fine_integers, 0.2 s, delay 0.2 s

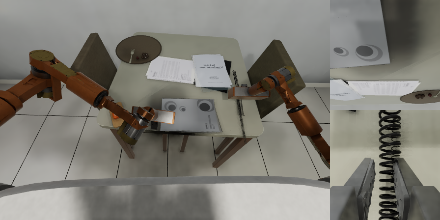R 583 -404 68, 46 -12 -88, -10 -99 8, 12. L 437 29 130, 49 -9 -87, 18 98 0, 83. Base. Head 0 56. Camera 75 3 736, 55 -1 -84, -2 -100 0
58255,-40371,6756,29472,-1186,7324,1181,43708,2898,12992,2397,26148,-581,8326,0,0,0,5,9795

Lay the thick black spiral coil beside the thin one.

53173,-38632,6719,29549,-948,7245,879,43737,2885,12994,2403,26150,-586,8368,-7,0,-3,-1,9770
